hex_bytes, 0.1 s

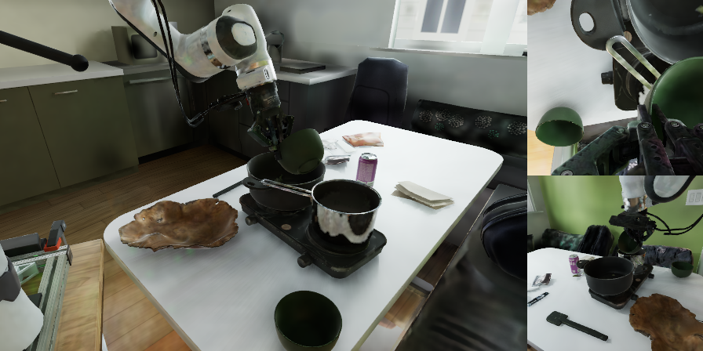R 40 309 723, 29 92 -27, 80 -8 60, 8. Camera 567, 0 45 89, 100 0 0

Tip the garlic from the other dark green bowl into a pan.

77D6D38397E996881FFFF
